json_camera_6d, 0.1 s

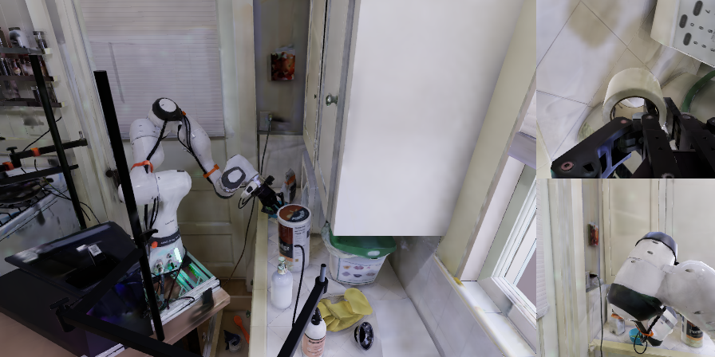R 69 165 1360, 66 75 -2, 72 -64 -25, 14. Camera 892, 0 -89 -46
{"arm": {"position": [0.069, 0.165, 1.360], "rotation": [0.202, -0.156, 0.967, 0.723, -0.642, -0.255], "gripper": 0.014}}

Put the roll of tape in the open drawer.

{"arm": {"position": [-0.002, 0.165, 1.387], "rotation": [0.138, -0.022, 0.990, 0.844, -0.520, -0.129], "gripper": 0.000}}
